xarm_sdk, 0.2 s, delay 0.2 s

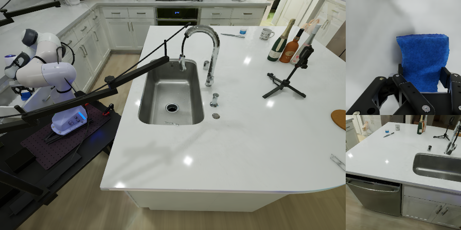R -76 691 -184, -27 6 -96, -89 35 28, 58. Camera -209 -915 705, 55 37 -75, 56 -83 0
arm.set_servo_cartesian([-76.1, 691.3, -184.1, 163.8, -2.1, -110.6])
arm.set_gripper_position(558)

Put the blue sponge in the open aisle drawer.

arm.set_servo_cartesian([-67.3, 705.2, -189.5, 163.9, -0.9, -111.2])
arm.set_gripper_position(177)
